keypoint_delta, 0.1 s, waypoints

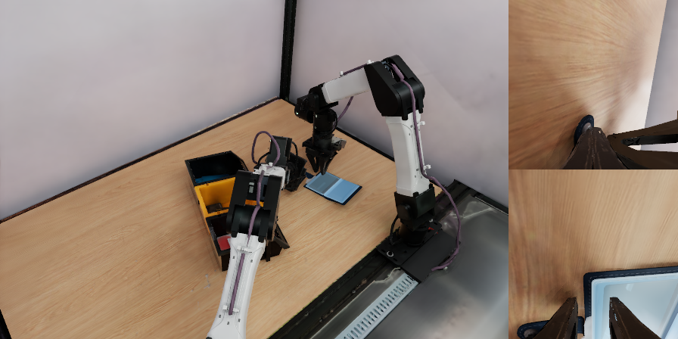R 200 778 930, 2 99 -16, 76 -12 -64, 22. L 146 783 929, 51 54 67, 37 -84 40, 0. Camera 796, 0 64 77, 100 0 0

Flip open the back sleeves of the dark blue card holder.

R509500492519500483512495489 L500519492500513492496518485
